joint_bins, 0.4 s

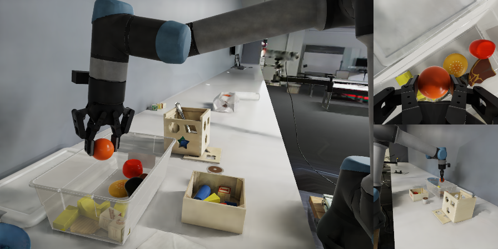R joints -178 -75 91 -112 -88 33, 607 162 138, 9 3 -100, -51 -86 -8, 48. Camera 302 620 361, 23 -93 -29, -96 -26 7

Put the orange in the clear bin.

129 140 141 103 128 129 22
